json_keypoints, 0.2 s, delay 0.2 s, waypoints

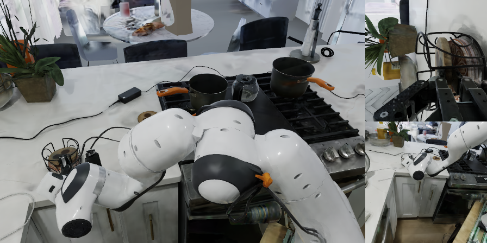R 787 142 57, 84 -49 -23, -20 11 -97, 10. Camera 75 481 767, 44 -65 -62, -82 -57 1
{"arm": {"points": [686.5, 201.2, 85.1, 790.4, 140.7, 72.0, 784.3, 144.0, 42.6]}}

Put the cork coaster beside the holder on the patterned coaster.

{"arm": {"points": [690.6, 202.0, 85.2, 793.8, 142.6, 67.7, 789.8, 144.9, 48.0]}}
